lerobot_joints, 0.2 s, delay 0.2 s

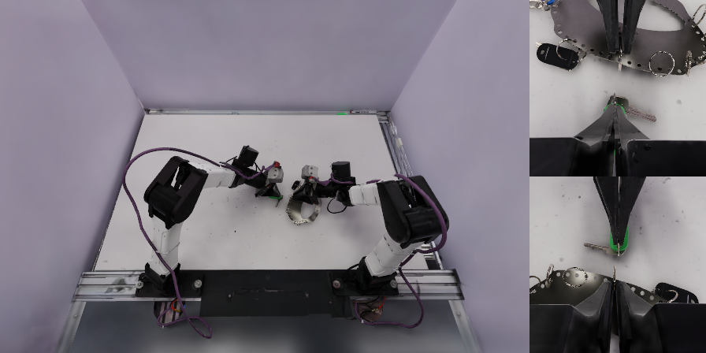R joints 11 100 36 17 -61 -43, 296 -106 45, 15 92 -36, 99 -16 -1, 2. L joints -33 120 68 2 56 43, 310 -44 32, -15 -88 -44, -99 15 4, 2. Camera -110 11 854, 52 -1 -86, -1 -100 0
{"right_j1.pos": 11.0, "right_j2.pos": 99.7, "right_j3.pos": 36.3, "right_j4.pos": 16.6, "right_j5.pos": -61.1, "right_j6.pos": -42.5, "right_grip.pos": 2, "left_j1.pos": -32.8, "left_j2.pos": 120.5, "left_j3.pos": 68.0, "left_j4.pos": 2.1, "left_j5.pos": 56.0, "left_j6.pos": 42.7, "left_grip.pos": 2}

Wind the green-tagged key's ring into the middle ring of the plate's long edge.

{"right_j1.pos": 11.0, "right_j2.pos": 99.7, "right_j3.pos": 36.3, "right_j4.pos": 16.6, "right_j5.pos": -61.0, "right_j6.pos": -42.5, "right_grip.pos": 0, "left_j1.pos": -34.1, "left_j2.pos": 122.7, "left_j3.pos": 75.3, "left_j4.pos": -8.6, "left_j5.pos": 56.5, "left_j6.pos": 43.7, "left_grip.pos": 0}
